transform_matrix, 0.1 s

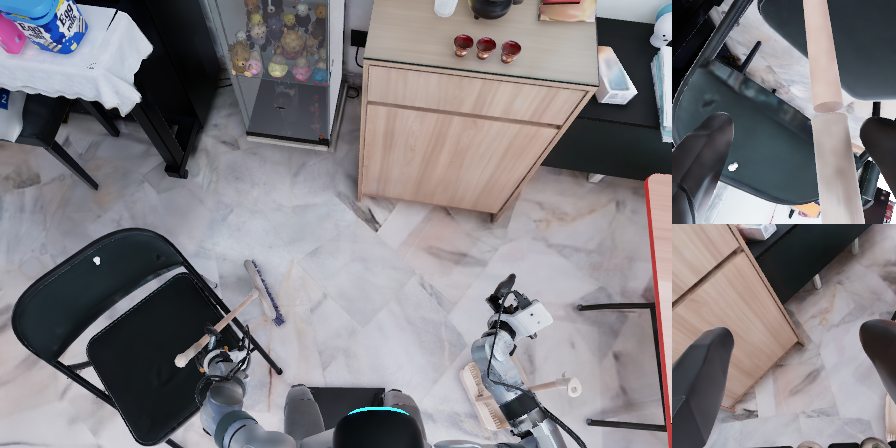R 308 -337 901, 71 -58 -40, -70 -65 -31, 68. L 244 381 651, 50 57 -66, -86 24 -44, 68. Camera 75 39 1869, 37 1 -93, 0 -100 -1
right matrix: 0.085 -0.697 0.712 0.308 -0.498 -0.649 -0.576 -0.337 0.863 -0.305 -0.402 0.901; gripper: 0.068
left matrix: 0.092 -0.864 0.496 0.244 -0.789 0.240 0.565 0.381 -0.607 -0.443 -0.659 0.651; gripper: 0.068

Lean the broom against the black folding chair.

right matrix: 0.085 -0.696 0.713 0.308 -0.497 -0.649 -0.575 -0.337 0.863 -0.305 -0.402 0.901; gripper: 0.069
left matrix: 0.093 -0.861 0.500 0.234 -0.790 0.242 0.564 0.367 -0.607 -0.447 -0.658 0.667; gripper: 0.069
